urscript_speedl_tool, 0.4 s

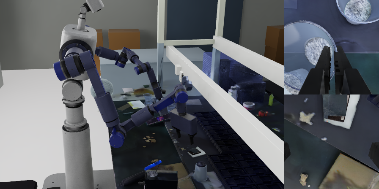R 221 770 1450, 16 98 12, 61 -1 -79, 82. L 127 797 2049, 31 94 17, 12 14 -98, 4. Camera 869, 0 34 94, 100 0 0

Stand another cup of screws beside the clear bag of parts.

speedl(in_tool([0.000, 0.000, 0.000, 0.00, 0.00, 0.00]), a=5) # right
rq_move(1) # right
speedl(in_tool([0.123, -0.046, 0.053, -0.02, 0.00, -0.03]), a=5) # left
rq_move(255) # left
